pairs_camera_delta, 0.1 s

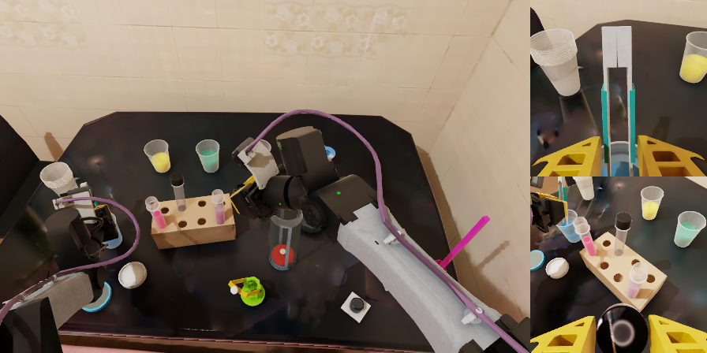R -42 28 639, -69 1 72, 58 -59 57, 30. L -400 81 786, -30 -46 83, 95 -25 21, 19. Camera 788, 0 -64 -77

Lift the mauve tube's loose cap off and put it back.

R: position x=-21 y=-16 z=+23 rotation rx=-9.0 ry=+7.8 rz=+0.8 grip=-30 | L: position x=+0 y=+7 z=+10 rotation rx=+2.0 ry=+0.0 rz=+0.6
